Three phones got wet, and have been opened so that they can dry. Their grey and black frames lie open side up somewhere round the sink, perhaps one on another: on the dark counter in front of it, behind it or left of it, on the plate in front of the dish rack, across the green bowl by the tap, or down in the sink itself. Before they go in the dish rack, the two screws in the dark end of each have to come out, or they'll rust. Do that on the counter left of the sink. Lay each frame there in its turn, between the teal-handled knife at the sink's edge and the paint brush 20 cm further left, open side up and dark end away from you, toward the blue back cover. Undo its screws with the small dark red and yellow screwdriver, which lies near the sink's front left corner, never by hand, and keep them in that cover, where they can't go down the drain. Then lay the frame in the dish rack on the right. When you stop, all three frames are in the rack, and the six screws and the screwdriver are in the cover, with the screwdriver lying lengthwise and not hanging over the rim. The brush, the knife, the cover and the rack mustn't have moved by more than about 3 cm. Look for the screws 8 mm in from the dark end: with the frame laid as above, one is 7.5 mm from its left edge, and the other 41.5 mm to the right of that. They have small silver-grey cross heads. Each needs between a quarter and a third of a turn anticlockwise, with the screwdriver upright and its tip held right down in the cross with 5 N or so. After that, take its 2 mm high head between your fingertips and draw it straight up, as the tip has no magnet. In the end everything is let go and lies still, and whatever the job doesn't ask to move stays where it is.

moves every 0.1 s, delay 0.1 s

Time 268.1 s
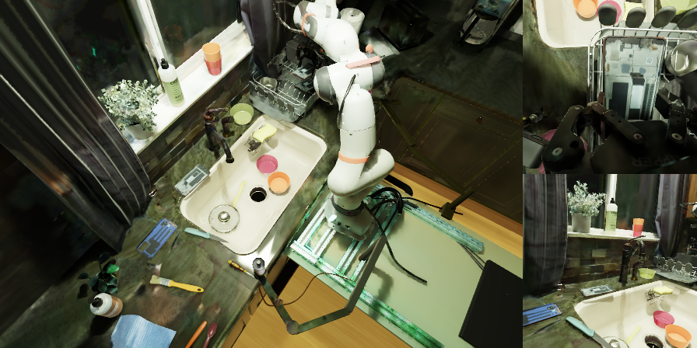C559 R553747543484596478421501562078e569666439

R493499505
R496499503
R499499501
hold
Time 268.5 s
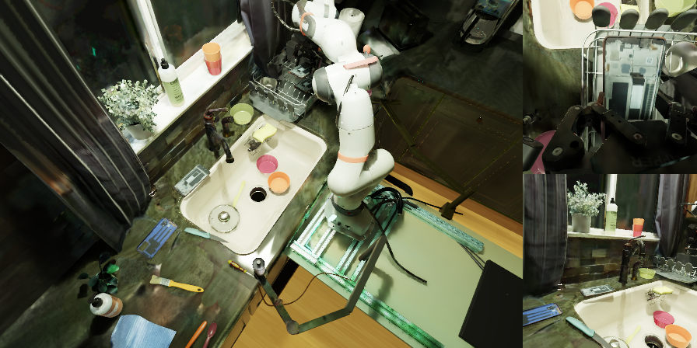C559 R551748545483596478421500562078e569668441

hold
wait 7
R506510507
R513520515
R519530523
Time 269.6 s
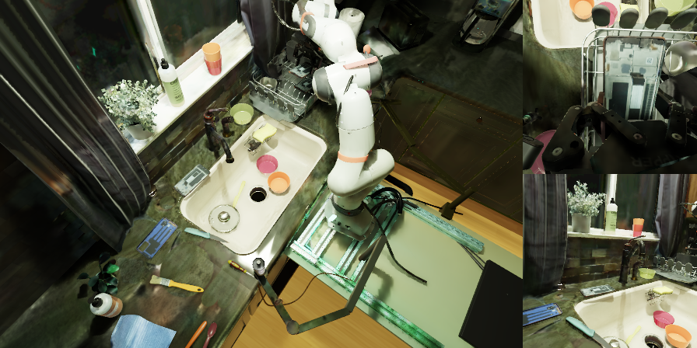C559 R552748545483596478422501562078e569669442

R523537531
R522542534
R520545536
R514546532502498500490
